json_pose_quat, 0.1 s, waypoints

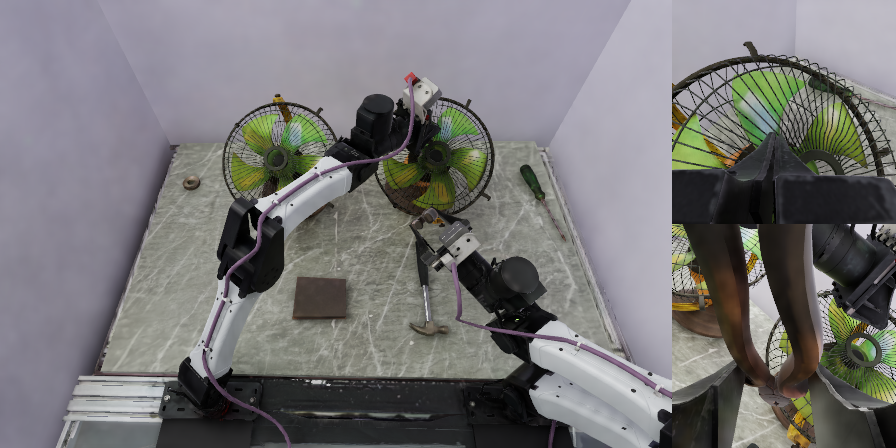R 272 -114 262, 75 63 20, 48 -72 50, 46. L 500 -159 285, 56 -82 -5, -82 -56 -2, 0. Camera -162 24 872, 57 4 -82, 2 -100 -3
{"right": {"position": [0.272, -0.114, 0.262], "rotation": [0.066, -0.515, -0.366, -0.772], "gripper": 0.046}, "left": {"position": [0.500, -0.159, 0.285], "rotation": [0.315, 0.640, -0.343, 0.611], "gripper": 0.000}}

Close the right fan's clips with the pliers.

{"right": {"position": [0.271, -0.154, 0.243], "rotation": [0.094, -0.603, -0.258, -0.749], "gripper": 0.000}, "left": {"position": [0.498, -0.159, 0.255], "rotation": [0.306, 0.669, -0.351, 0.579]}}
